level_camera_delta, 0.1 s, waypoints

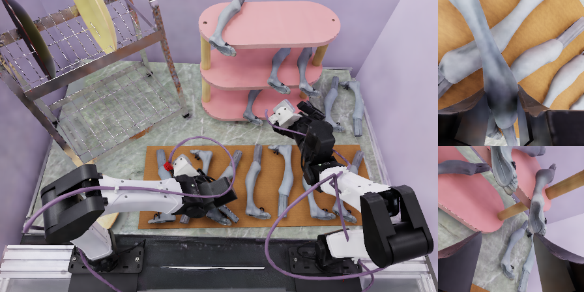R 259 756 584, -18 11 98, 62 -76 20, 65. L -6 885 370, 2 76 65, 74 -45 50, 31. Camera 944, 2 86 52, 100 -3 0

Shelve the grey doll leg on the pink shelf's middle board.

R469508482502482496501 L498445503504507502469
